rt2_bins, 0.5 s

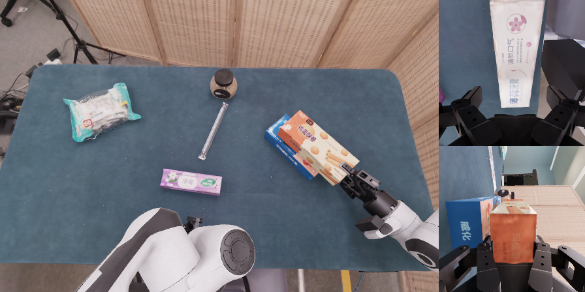R 475 -343 106, 68 73 -3, 2 2 100, 43. L 228 88 87, -2 39 -92, -100 2 3, 85. Camera 241 -5 842, 35 3 -94, 9 -100 0

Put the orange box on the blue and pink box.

0 128 128 127 128 128 128 126 128 128 125 132 126 124 0
